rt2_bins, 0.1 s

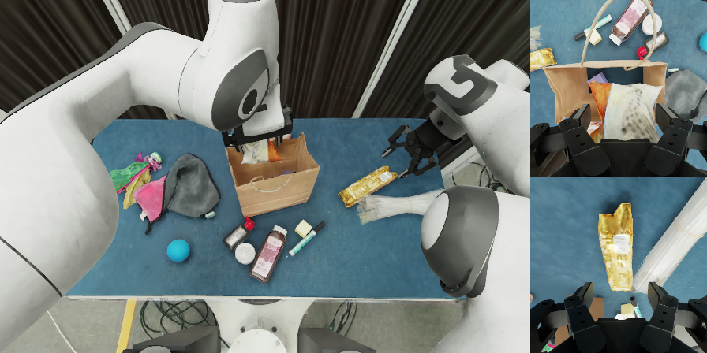R 545 -390 130, -26 48 -84, -89 -46 1, 62. L 492 -17 335, -5 -3 -100, -25 97 -2, 72. Camera 182 -44 885, 39 2 -92, 2 -100 -2

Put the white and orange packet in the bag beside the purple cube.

0 128 127 126 129 128 130 70 129 127 126 128 128 128 157
